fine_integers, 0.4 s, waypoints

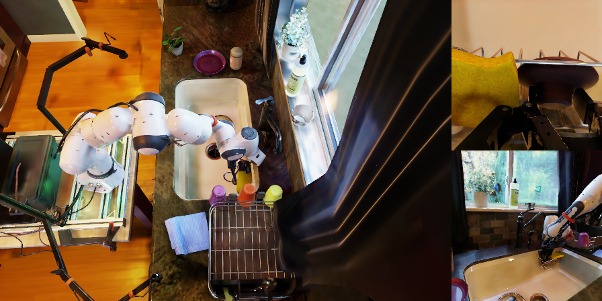R 670 55 -90, 4 0 -100, -5 100 0, 45. Camera 522 -549 1284, 3 45 -89, 100 -3 2
66974,5526,-8964,-835,30973,46,4452

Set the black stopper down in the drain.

66865,5548,-8736,-721,30986,38,4403
